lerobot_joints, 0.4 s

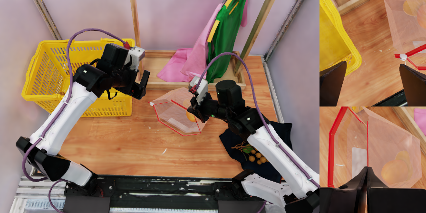R joints 33 60 59 -30 -20 -16, 243 -90 257, 48 73 -49, 85 -53 5, 1. L joints -31 85 97 -59 1 -2, 310 117 297, 57 -37 -73, -50 -87 5, 89. Camera -167 0 971, 51 3 -86, 3 -100 -1
{"right_j1.pos": 32.6, "right_j2.pos": 60.3, "right_j3.pos": 59.1, "right_j4.pos": -30.2, "right_j5.pos": -20.4, "right_j6.pos": -16.1, "right_grip.pos": 1, "left_j1.pos": -30.8, "left_j2.pos": 84.5, "left_j3.pos": 96.7, "left_j4.pos": -59.0, "left_j5.pos": 1.3, "left_j6.pos": -2.2, "left_grip.pos": 99}

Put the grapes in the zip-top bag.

{"right_j1.pos": 28.1, "right_j2.pos": 65.6, "right_j3.pos": 66.4, "right_j4.pos": -33.1, "right_j5.pos": -26.2, "right_j6.pos": -20.1, "right_grip.pos": 0, "left_j1.pos": -21.0, "left_j2.pos": 90.7, "left_j3.pos": 108.4, "left_j4.pos": -68.3, "left_j5.pos": 8.9, "left_j6.pos": 12.8, "left_grip.pos": 100}
